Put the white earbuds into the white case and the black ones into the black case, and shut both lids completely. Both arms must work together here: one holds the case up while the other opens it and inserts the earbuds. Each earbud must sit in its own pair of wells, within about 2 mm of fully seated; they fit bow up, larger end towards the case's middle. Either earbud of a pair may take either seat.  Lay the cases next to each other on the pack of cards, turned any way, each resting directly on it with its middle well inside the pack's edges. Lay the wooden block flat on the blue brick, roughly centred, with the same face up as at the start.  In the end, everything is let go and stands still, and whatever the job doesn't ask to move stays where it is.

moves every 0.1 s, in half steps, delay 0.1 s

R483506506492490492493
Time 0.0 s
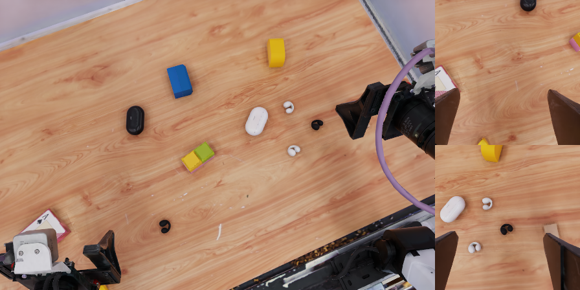C575 R564645312463550578593520531092 L445646253493544589599493511091

R468510513484480483493
R451512519480470476495
R444510525479464472500
R446508522485464469500
R447504518487462470500
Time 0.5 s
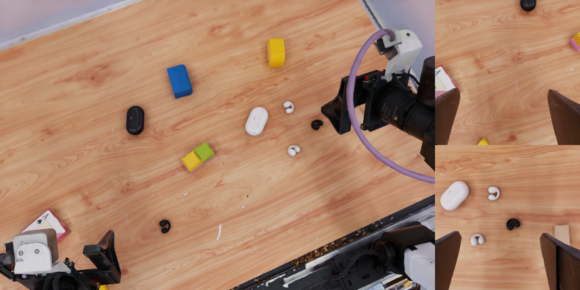C575 R556652314458567562589516543085 L445646253493544589599493511091

R444506516489462470500
R444514514487460468500
R443520511487460468500
R442522509487460468500
R442526505489458470500
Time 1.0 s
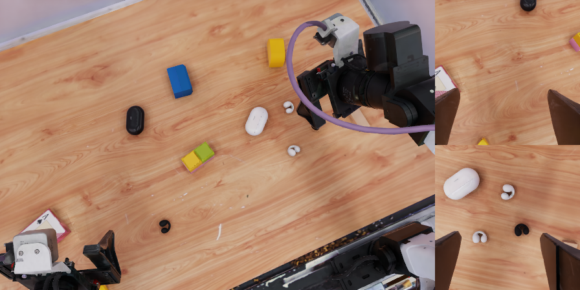C575 R544657317458580543578508562085 L445646253493544589599493511091

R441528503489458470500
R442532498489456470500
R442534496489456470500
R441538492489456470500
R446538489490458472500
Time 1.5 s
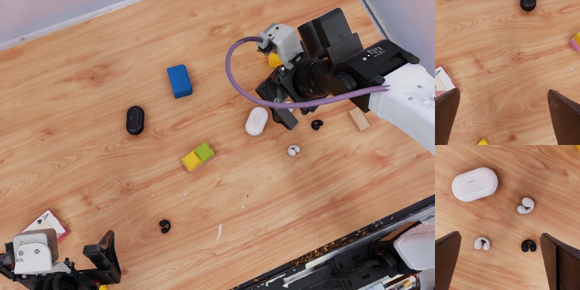C575 R533665317464590526563503578085 L445646253493544589599493511091

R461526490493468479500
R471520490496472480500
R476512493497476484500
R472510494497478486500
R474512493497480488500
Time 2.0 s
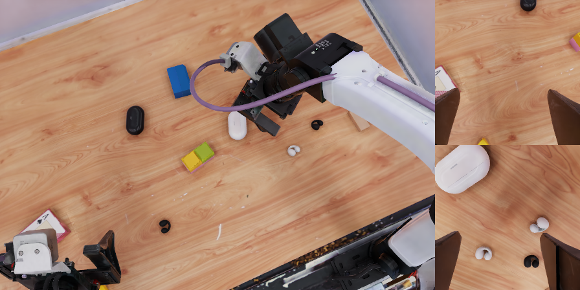C575 R526673315472595514547501588085 L445646253493544589599493511091

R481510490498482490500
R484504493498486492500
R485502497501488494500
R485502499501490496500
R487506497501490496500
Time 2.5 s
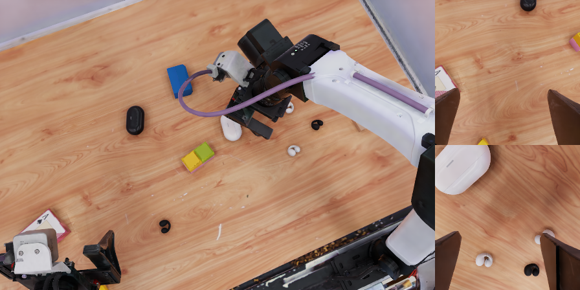C575 R524677314476596510542501591085 L445646253493544589599493511091

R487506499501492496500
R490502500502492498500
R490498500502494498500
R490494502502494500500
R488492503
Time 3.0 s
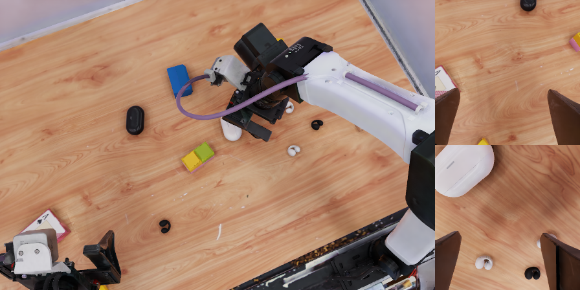C575 R524679313477597509540501591085 L445646253493544589599493511091

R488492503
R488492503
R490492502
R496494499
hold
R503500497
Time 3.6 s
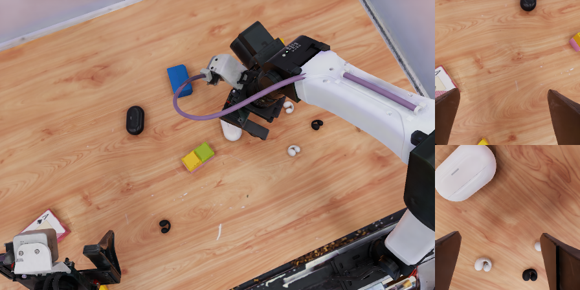C575 R522678314476597510538500592085 L445646253493544589599493511091

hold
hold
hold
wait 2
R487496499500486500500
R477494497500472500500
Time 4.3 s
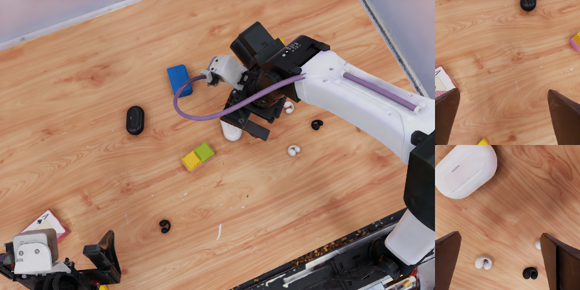C575 R522678313477597509538500593085 L445646253493544589599493511091

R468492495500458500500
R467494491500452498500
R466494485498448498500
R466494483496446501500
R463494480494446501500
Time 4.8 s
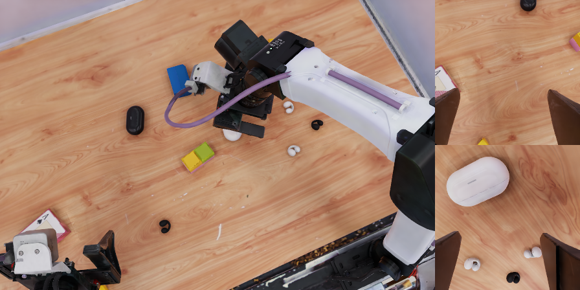C575 R517676314477597506515497599085 L445646253493544589599493511091

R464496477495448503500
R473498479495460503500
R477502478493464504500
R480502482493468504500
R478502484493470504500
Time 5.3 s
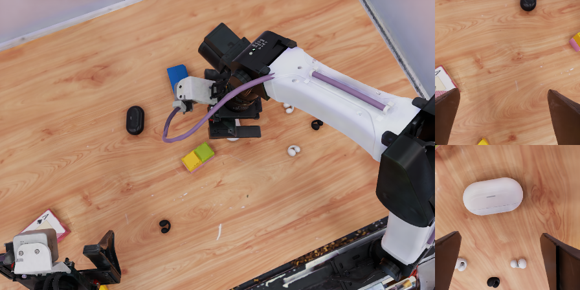C575 R511675313477597500487497599085 L445646253493544589599493511091

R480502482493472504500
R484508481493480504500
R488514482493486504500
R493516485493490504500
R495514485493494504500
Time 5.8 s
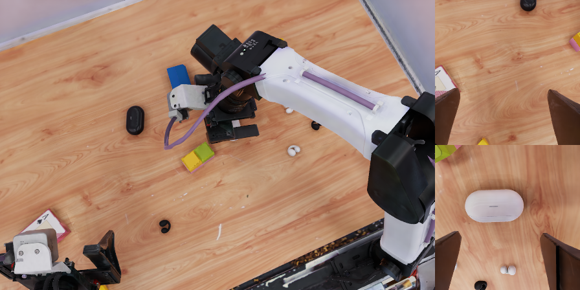C575 R509676312477597497477497597085 L445646253493544589599493511091

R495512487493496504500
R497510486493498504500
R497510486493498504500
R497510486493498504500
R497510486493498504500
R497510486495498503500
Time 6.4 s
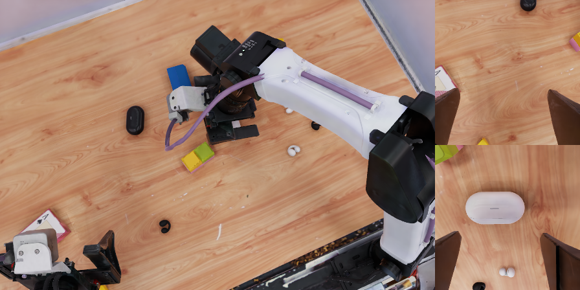C575 R508676312477597496475498597085 L445646253493544589599493511091

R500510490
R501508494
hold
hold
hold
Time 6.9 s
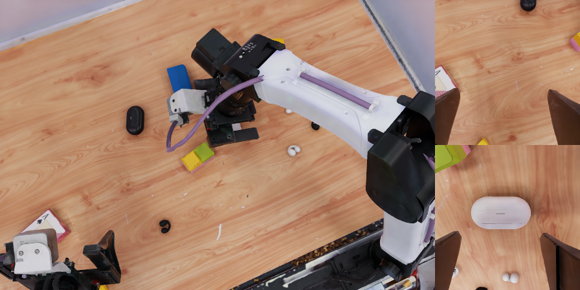C575 R508678310476597494474500597085 L445646253493544589599493511091

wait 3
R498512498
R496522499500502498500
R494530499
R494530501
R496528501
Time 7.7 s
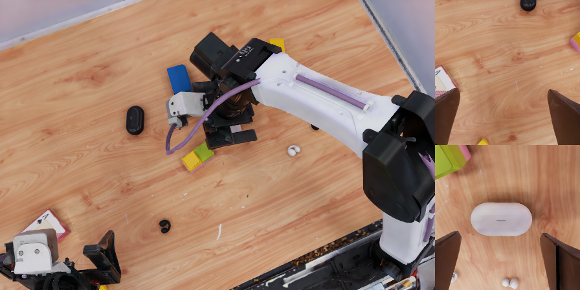C575 R507681310476597493473500596085 L445646253493544589599493511091

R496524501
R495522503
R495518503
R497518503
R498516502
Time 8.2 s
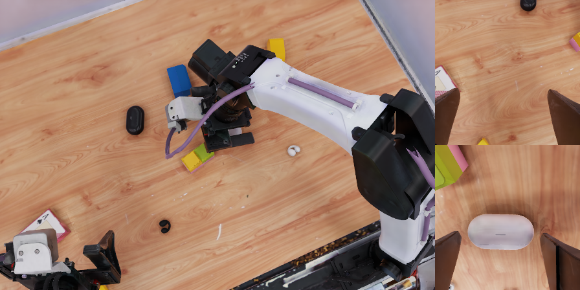C575 R506684309476597493473500596085 L445646253493544589599493511091

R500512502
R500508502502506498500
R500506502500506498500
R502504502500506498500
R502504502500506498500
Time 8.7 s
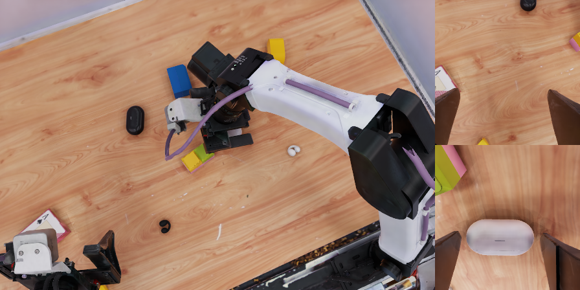C575 R506685309475597493472500596085 L445646253493544589599493511091

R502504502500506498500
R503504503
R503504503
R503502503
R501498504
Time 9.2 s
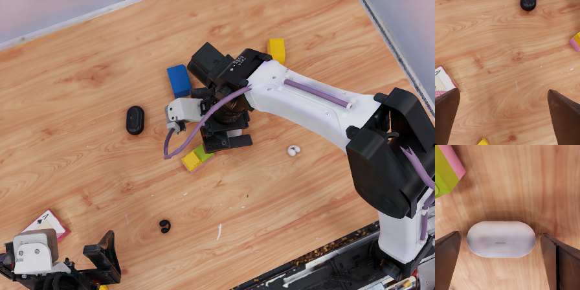C575 R506686309476597493475501597085 L445646253493544589599493511091

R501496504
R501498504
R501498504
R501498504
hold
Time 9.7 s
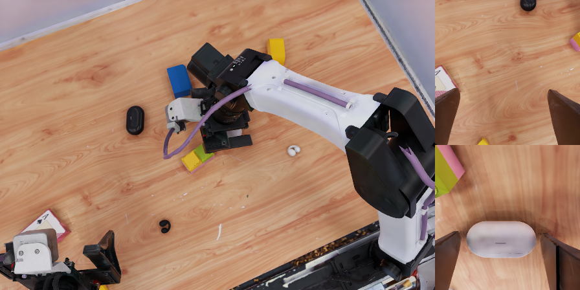C575 R506686309476597493475501597085 L445646253493544589599493511091

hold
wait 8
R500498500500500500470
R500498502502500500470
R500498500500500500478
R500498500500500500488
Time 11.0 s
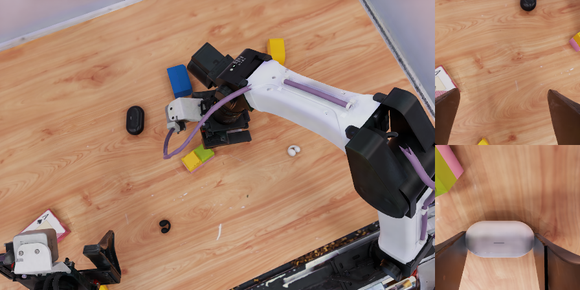C575 R506686309476597494475500597068 L445646253493544589599493511091

R500498500500500500487
R500498500500500500487
R497458503
R495418503
R492384483
R496370454
R507394419499498496490
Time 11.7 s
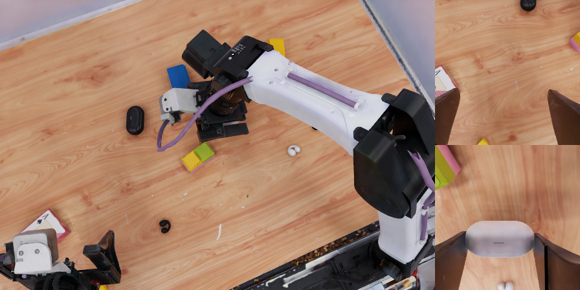C575 R504678311475597495475498597068 L445646253493544589599493511091

R507414394497496497490
R507436390
R517464390497500495490
R523484392496502493490
R524492394497502495490
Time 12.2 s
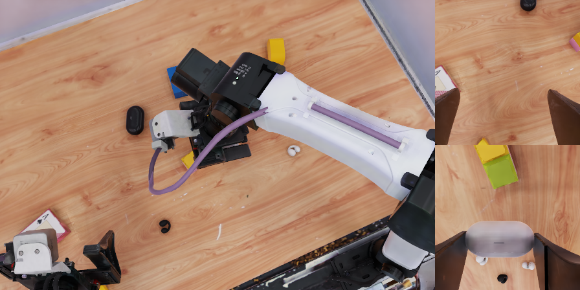C575 R504665294476597494471499596068 L445646253493544589599493511091

R523500399
R520504404500502502490
R517510410
R514532423
R511550436503504503490
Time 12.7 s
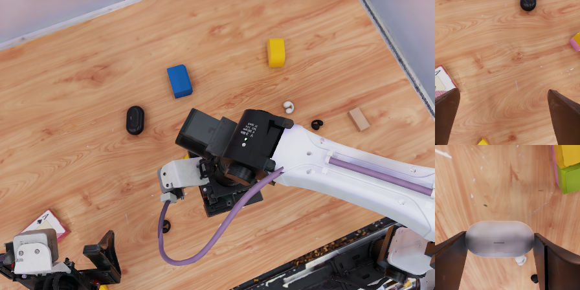C575 R509667273480598491468502595068 L445646253493544589599493511091

R508560451503504503490
R499544469503504505490
R493536485504504509490
R489532496504504509490
R493534497504504507490
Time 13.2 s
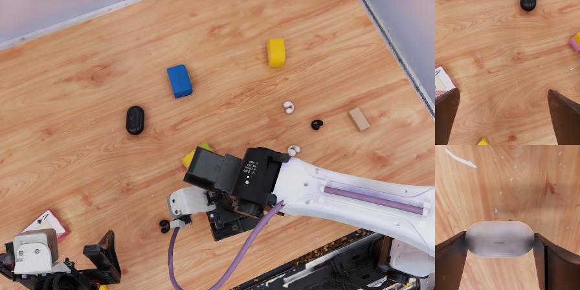C575 R511678267480598492469502595068 L445646253493544589599493511091

R495532495503502505490
R497530495
R497528495
R499528494
R500528492
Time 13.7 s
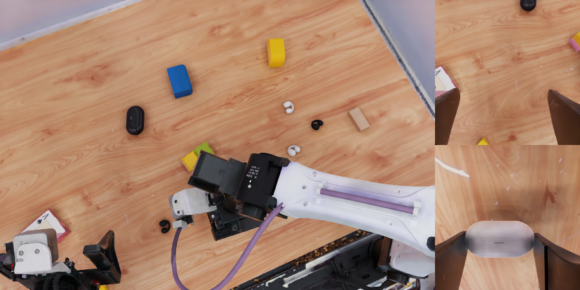C575 R511681268477597493469499595068 L445646253493544589599493511091

R502532491
R506534490
R504528491
R504520491
R502514491
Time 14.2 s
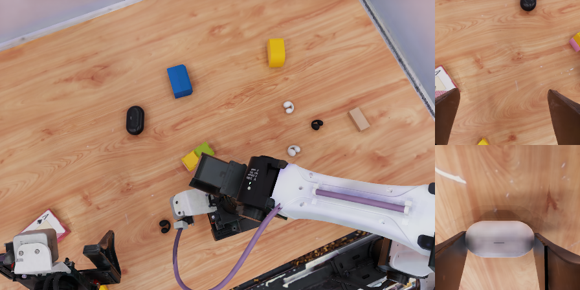C575 R511684268477597493469499595068 L445646253493544589599493511091

R504514491
R506514490
R506514490
R507512492
R505508495
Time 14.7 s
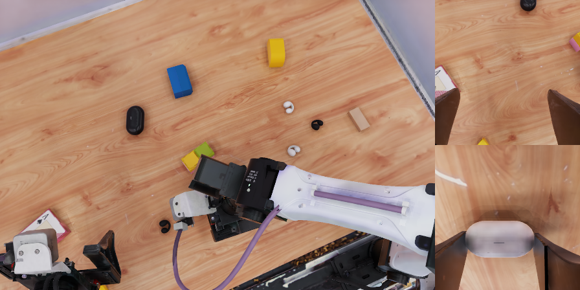C575 R511685267477597493469499595068 L445646253493544589599493511091

R502504498
hold
hold
hold
hold
R502498500500500500514 L500500500500500500494
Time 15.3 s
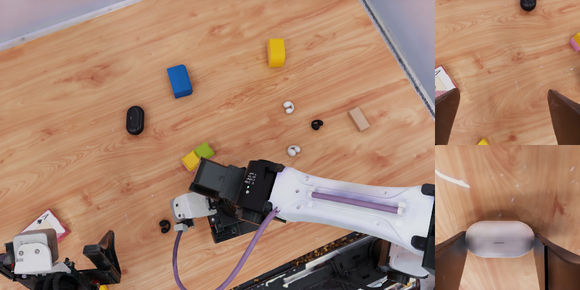C575 R511686266478597493470500595068 L445646253493544589599493511091

R502498500500500500513 L500500500500500500494
R502494500500500500512 L500500500500500500495
R502492500
R507462494
R512434489
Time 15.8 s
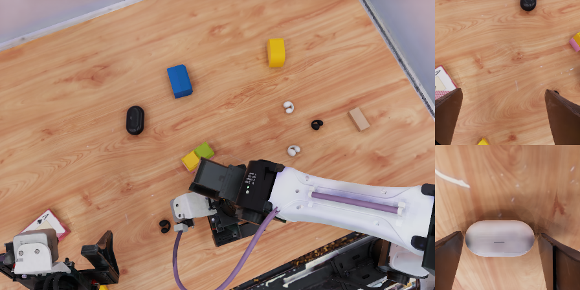C575 R511686266478597493470500595080 L445646253493544589599493511085

R517406484
R508408488
R508400488501502506500
R515402484
R522394481
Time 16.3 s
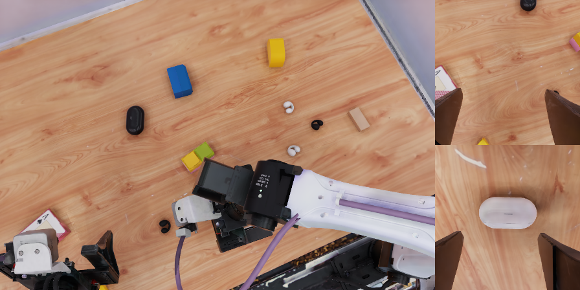C575 R513675264478597493470500595080 L445646253493544589599493511085

R517410486
R527408492500506502500
R540410495500512500500
R547400498500518500500
R549396516500532502500 L516496509491510506500
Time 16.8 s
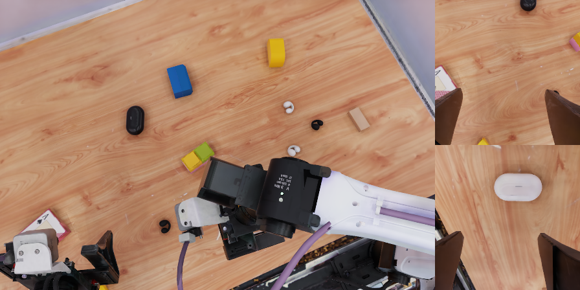C575 R517662261478597493472501596080 L445646253493544589599493511085

R552400532500544502500 L533494519482522512500
R551420546498554500500 L549490528475532516500
R548438553498558498500 L557482535474538520500
R540452553498558498500 L562482531474542520500
R534456554498558500500 L563486527474542520500
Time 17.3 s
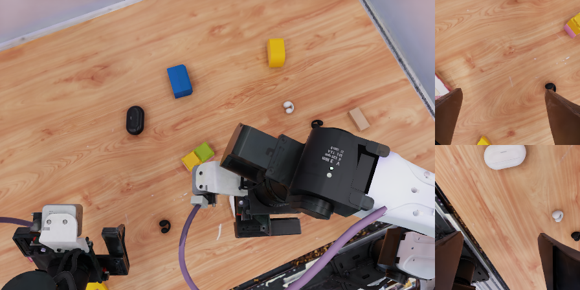C575 R523649268477597498497501600080 L452647257501556583600500499085

R529462557500558502500 L565492525474544520500
R527468559501558504500 L566494522476544520500
R526474562501558504500 L568500522476546520500
R524478564501558504500 L570504521476546520500
R523480569501558504500 L574508521476546520500
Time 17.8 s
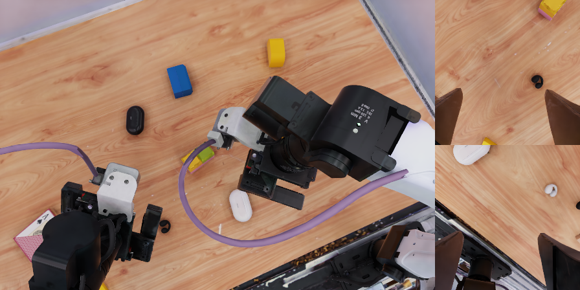C575 R528645279477597506535502594080 L465648265513572568595510470085

R523484569500558502500 L576510518476546520500
R526486570501558504500 L577514516475548518500
R526486570503558503500 L576518512475548518500
R528488572503558505500 L577524508473548518500
R527488574506558507500 L579528503473548518500
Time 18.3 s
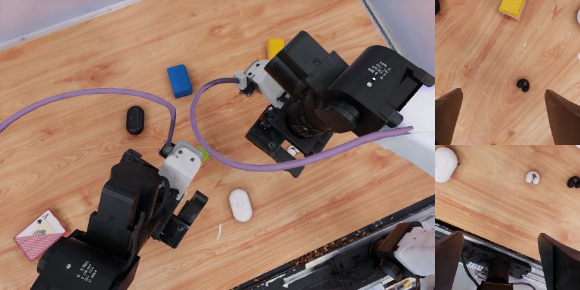C575 R534646291481597512565504576080 L479653270520584551582514445085

R529492578506558507500 L580534499473548516500
R532494579508558507500 L579538495475548516500
R534502579508558507500 L580542491475548516500
R536512578510558506500 L581544486475550516500
R525506560510542506500 L558528485480538511500
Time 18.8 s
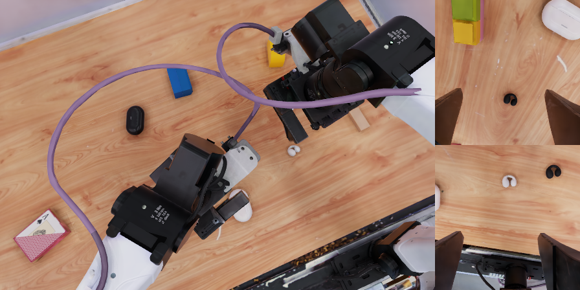C575 R540648301484597517585505552080 L493661272522592533565512425085

R517534541507528505500 L549528481482534510500
R511558522505516503500 L544526478481532508500
R509572514504510501500 L549526483483532508500
R504544518507508503500 L553534478481532508500
R499510525511506506500 L543534474481528508500
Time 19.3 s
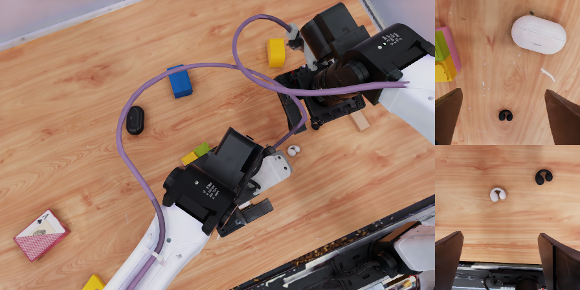C575 R543658305487598517592505539080 L503669272521596520549507413085

R498492527511504506500 L535524474483526506500
R502490520509504502500 L530518477487522505500
R505492513506504501500 L526512480488518503500
R507492513506504501500 L522508481490516502500
R506492511506504501500 L518504482490514502500
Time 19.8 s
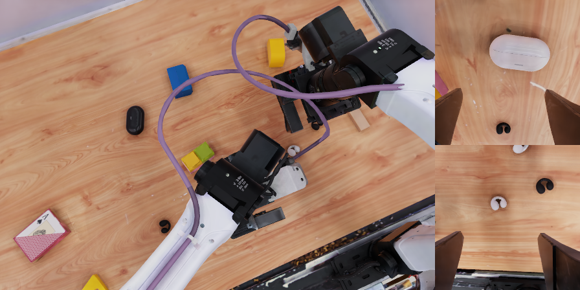C575 R543659307485597521592506538080 L509675270519598511538503407085

R506492509 L513504483492512502500
R503492503 L513506483492510502500
R500492500 L511510483492508500500
R500494500 L513514485492508500500
R500494500 L511510485494508499500
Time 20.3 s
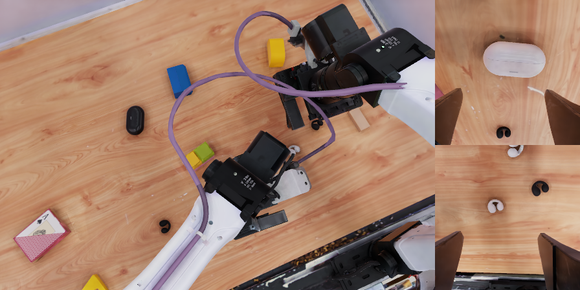C575 R543659308486596523593505537080 L510677269518598508535502406085

L512504487494506499500
L512500487496506499500
L510498488496506499500
L510498490496506499500
L510498490496506499500
L508498490496504499500
L504498491
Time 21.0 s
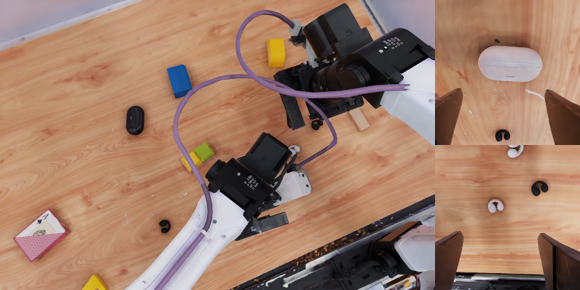C575 R543658308485596523593505537080 L511678268518598507533500406085

L501496494
L497498497
L498498500
hold
hold
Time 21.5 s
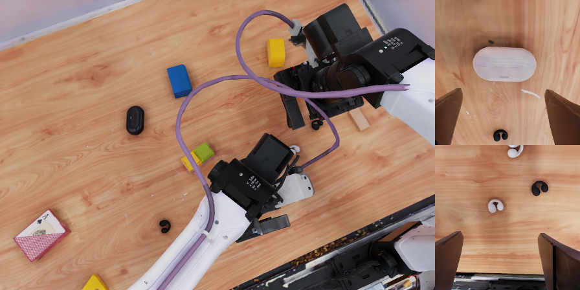C575 R543658308485596523593505537080 L512678267518598505532499405085

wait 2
L504512501500504500500
L509522502500508500500
L511528502500510500500
L513526503502508500500
L513522505503506497500
L513520505503504497500
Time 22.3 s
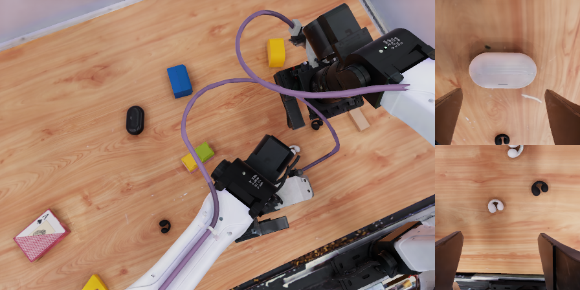C575 R543658308485596523593505537080 L512681267517599503529498404085

L511524504
L506526501
L506526499
L506526499
L503524495
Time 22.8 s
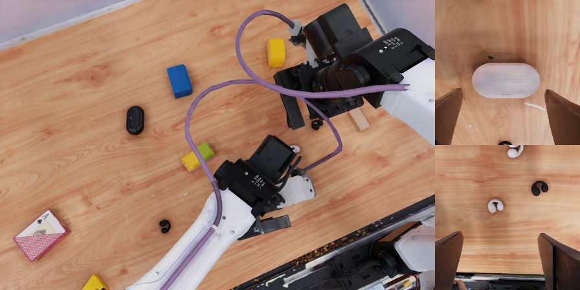C575 R543658308485596523593505537080 L514683268518598504528499404085

L501524494
L500520492
L498518492
L498518492
L498514492
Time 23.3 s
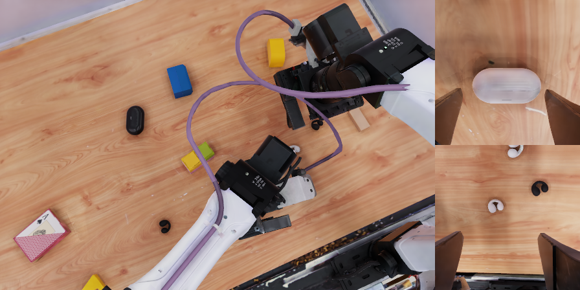C575 R543658308485596523593505537080 L514684268518598504528499404085

L502508498
hold
hold
hold
hold
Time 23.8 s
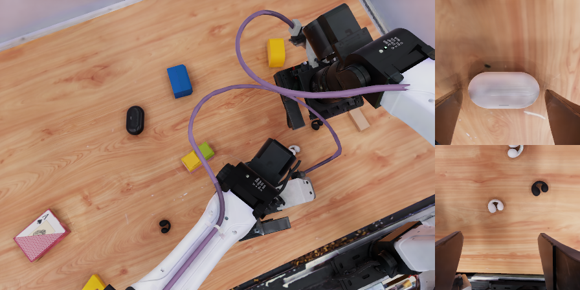C575 R543658308485596523593505537080 L514685268518598504527499404085

hold
hold
R500500500498500500460 L498500498500500500470
R500500500500500500460 L498500498500500500470
R498500500500500500460 L498500498500500500478
R498500500500500500477 L498498500500500500488
